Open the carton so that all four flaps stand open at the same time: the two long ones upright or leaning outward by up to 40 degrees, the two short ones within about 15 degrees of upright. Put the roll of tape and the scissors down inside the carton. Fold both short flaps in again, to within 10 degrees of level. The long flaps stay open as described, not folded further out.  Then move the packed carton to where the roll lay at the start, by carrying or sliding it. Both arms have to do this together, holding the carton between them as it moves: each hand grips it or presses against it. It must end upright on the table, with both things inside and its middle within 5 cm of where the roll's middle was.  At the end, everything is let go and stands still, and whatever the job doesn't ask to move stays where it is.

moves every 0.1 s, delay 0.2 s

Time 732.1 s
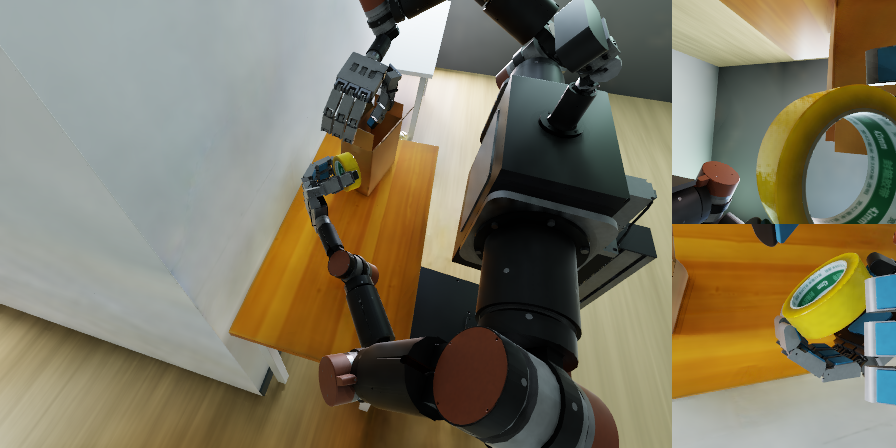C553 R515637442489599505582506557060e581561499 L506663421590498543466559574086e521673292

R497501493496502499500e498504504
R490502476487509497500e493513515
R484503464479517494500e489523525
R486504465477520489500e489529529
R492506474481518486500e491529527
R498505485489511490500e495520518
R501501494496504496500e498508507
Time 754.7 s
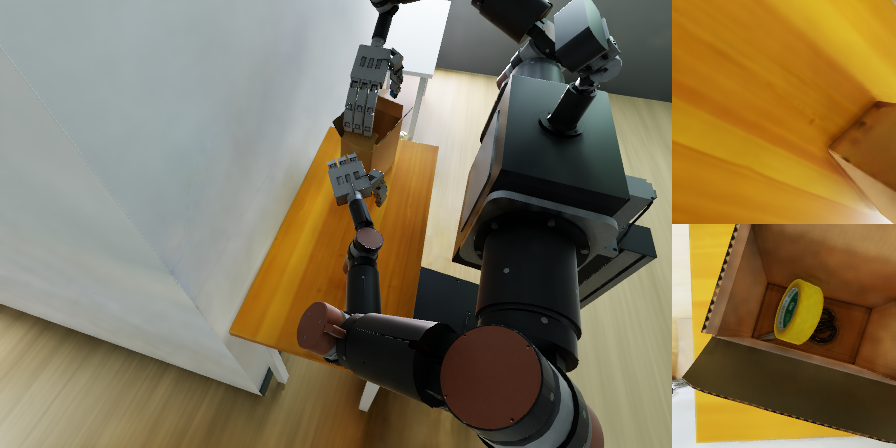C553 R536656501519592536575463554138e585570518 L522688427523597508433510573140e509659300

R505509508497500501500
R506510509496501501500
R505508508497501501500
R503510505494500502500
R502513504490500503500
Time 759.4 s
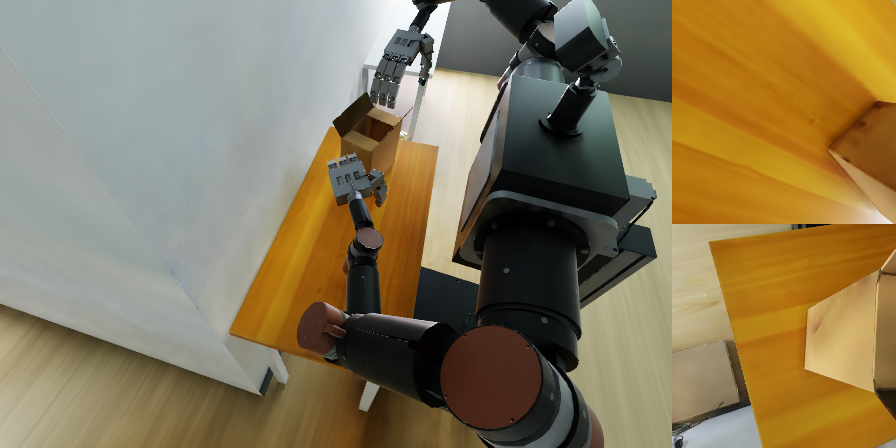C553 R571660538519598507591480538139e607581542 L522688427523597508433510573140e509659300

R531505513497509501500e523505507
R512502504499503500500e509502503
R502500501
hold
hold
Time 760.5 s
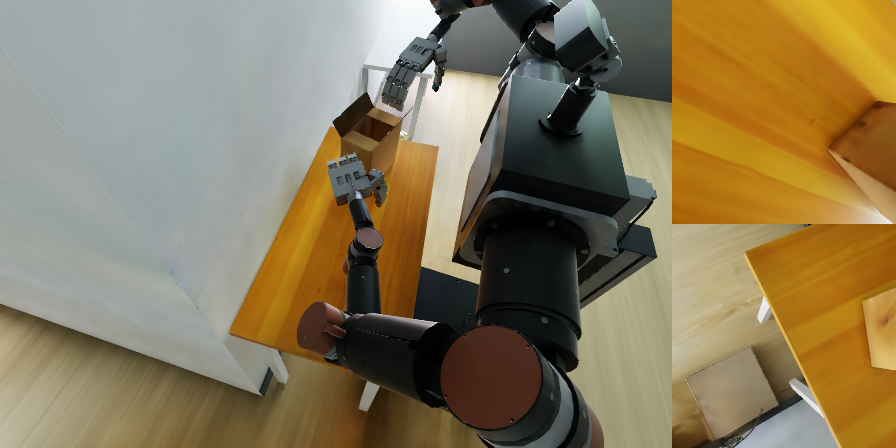C553 R577680548525595517593471524139e611587546 L522688427523597508433510573140e509659300

R500504499
hold
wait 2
R498500497 L503500505
R496500494 L507500510
R495499493 L508500511
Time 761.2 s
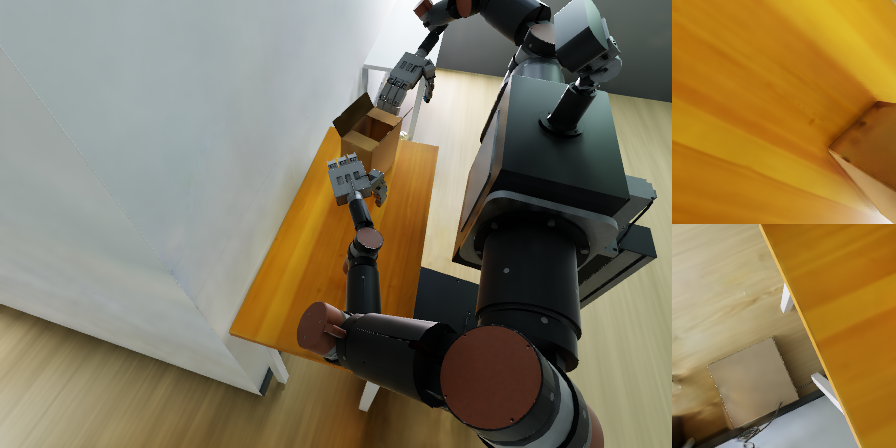C553 R575686548527594522592468524139e603592544 L522688427523597508433510573140e510659301

R495499492 L508499511
R496500492 L508499511
R496500493 L508500511
R497500496 L505500507
R498500497 L503500504
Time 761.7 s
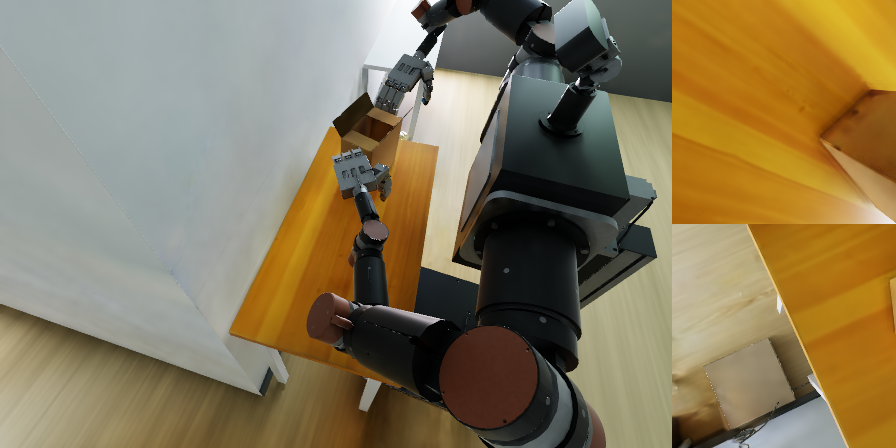C553 R573686544527594522592468524139e601590542 L526688433523597508433510573140e514660306

R497500496 L503500504
R497499495 L503500505
R497499495 L503500505
R496500494 L500500498
R495500493 L498500493
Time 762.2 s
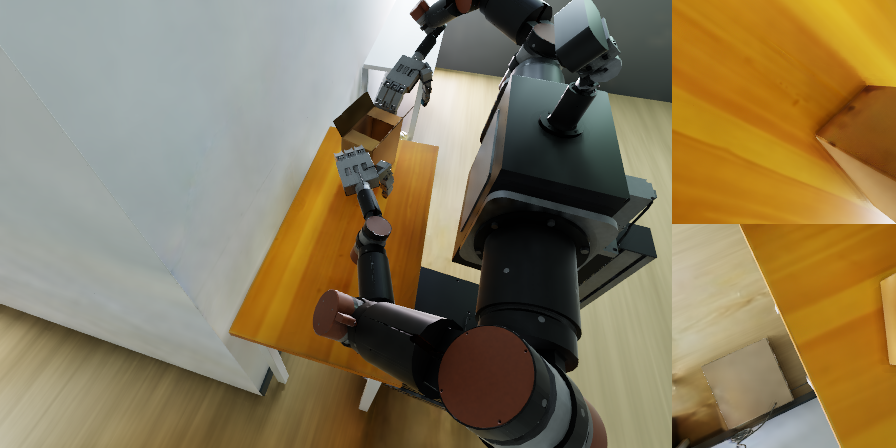C553 R571686542528594522592468524137e600588541 L527688436523597508433510573139e517660308

R494499491 L496500489
R493500489 L495500488
R492500488500499500500 L494500488
R493499488 L494500488
R493499489 L495500487
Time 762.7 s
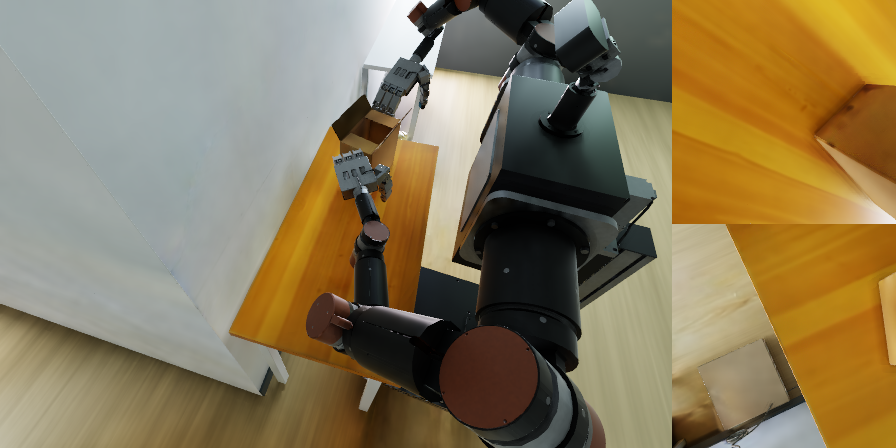C553 R568686536528594522591467524137e598586539 L525688431523597508433510573139e512659304

R492499489 L495500487
R492500489 L494500488
R492500488 L494500488500501500500
R493499488500499500500 L494501487
R493499489 L494500488
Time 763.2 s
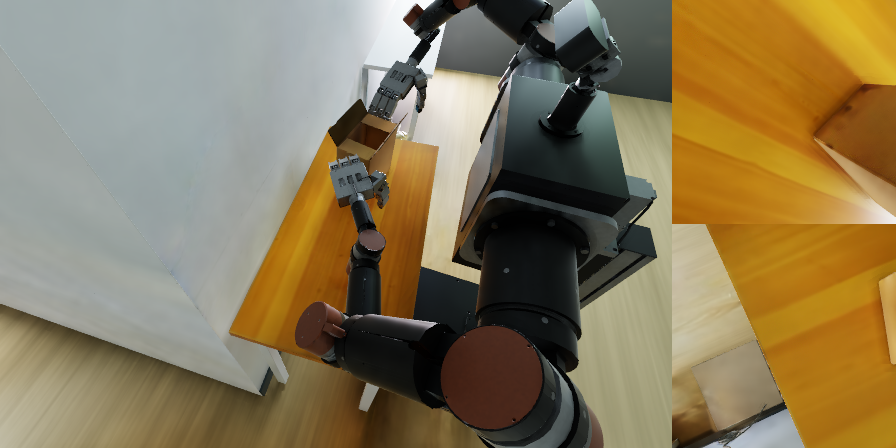C553 R564686531528594522591467524137e596584536 L523688424523597508433510574139e508659298

R492500489 L494500488
R494500491 L495500490
R494499491 L496500490
R493499489 L495500488
R492500488 L494501488
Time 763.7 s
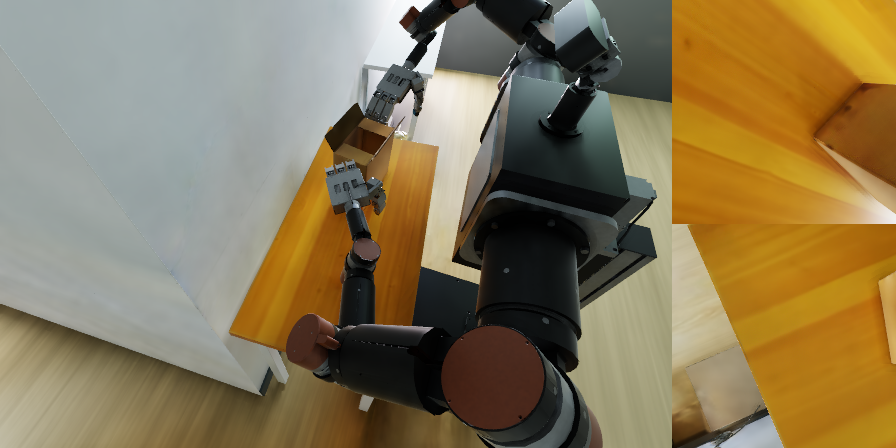C553 R561686525527594522591467525137e593582533 L520688418523597508433510574139e504659292

R492500489 L494500488500501500500
R493499489500499500500 L494500487
R493499488 L494501487
R492500488 L494501488
R494500491 L495500491
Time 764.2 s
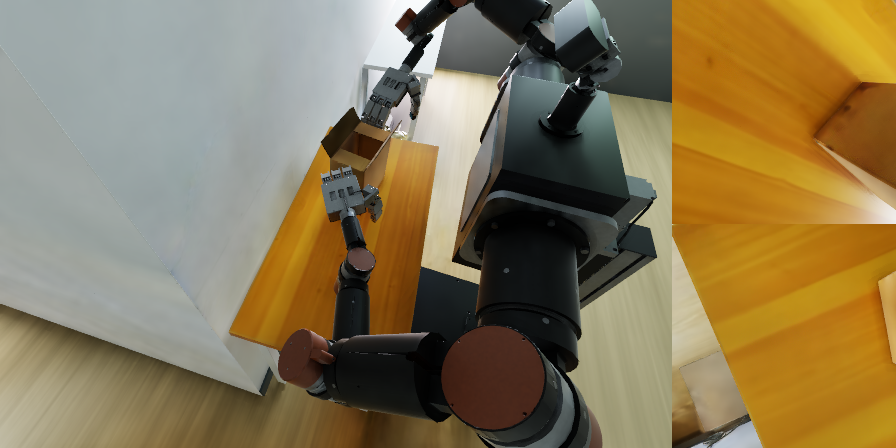C553 R557686519527593523591467526137e590580530 L517688411523597508434510575139e501659285

R494500491 L495500490
R493499489 L495500488
R493499489 L494500488
R492500489500499500500 L494500488500501500500
R492500488 L494500488
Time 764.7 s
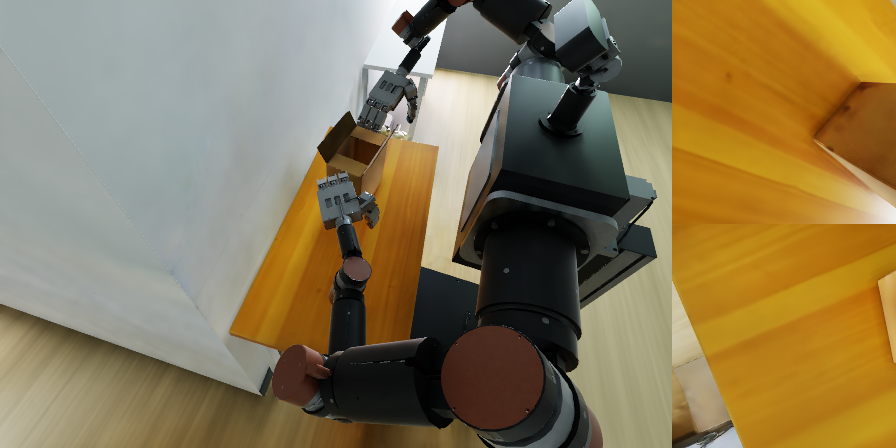C553 R553686513527593523591467526137e588579527 L514688404523597508434510575139e499659278

R493500488 L493500488
R493499488 L494500487
R494499491 L495500490
R494500491 L495501491
R494500489500499500500 L494500489
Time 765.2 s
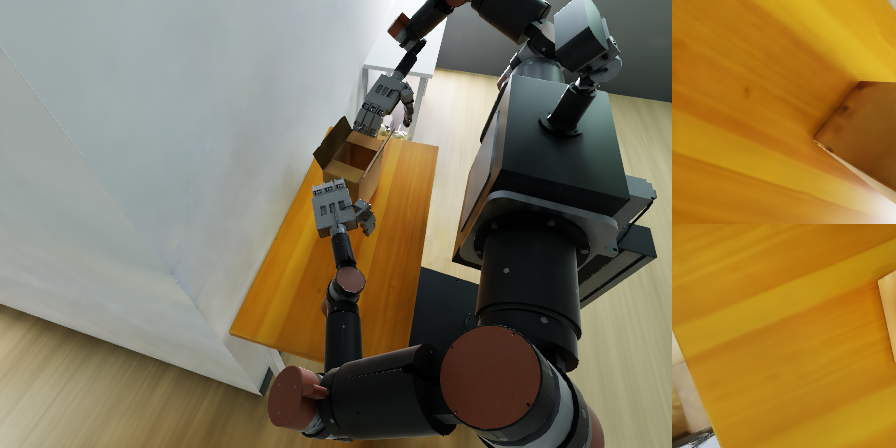C553 R549686507527593523591467526137e585578524 L511688399523597508435510575139e499659272

R494500488 L493500488
R493500488 L493500488
R493499488 L494500488500501500500
R493499488 L494501488
R493500488 L492500488
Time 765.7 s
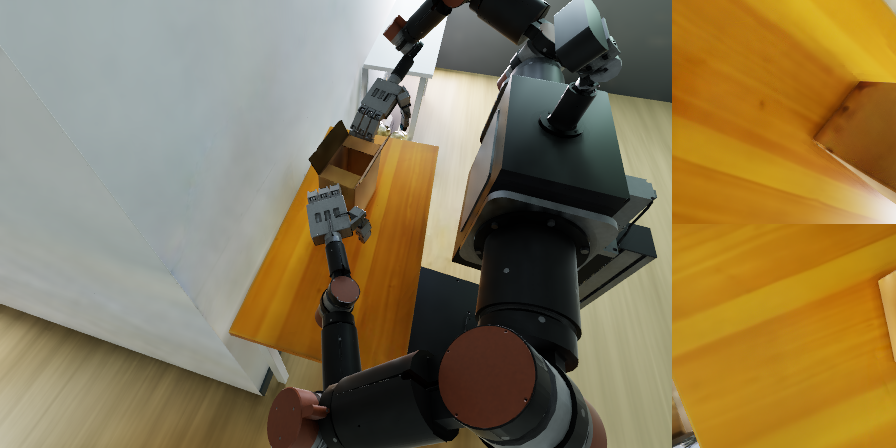C553 R546686502527593523590467527138e583577521 L508688392523597507435510576139e500661265

R495500490 L494500490
R495500490 L495500491
R493500489500499500500 L494500489
R493499488 L493500488
R494499488 L493500488
